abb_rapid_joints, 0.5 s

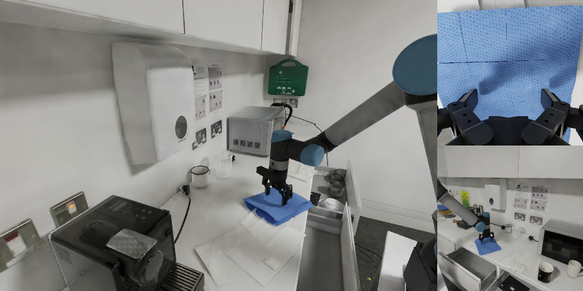R joints -205 -67 115 -138 -90 -84, 538 -101 32, 0 0 -100, 86 -51 0, 85. Camera 412 699 576, 41 -84 -35, -90 -44 -2
MoveAbsJ [-204.8,-66.9,114.6,-138.0,-90.1,-84.3], vmax, fine, tool0;
g_MoveTo 84.9;

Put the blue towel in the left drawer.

MoveAbsJ [-205.1,-65.0,115.5,-140.6,-90.0,-84.8], vmax, fine, tool0;
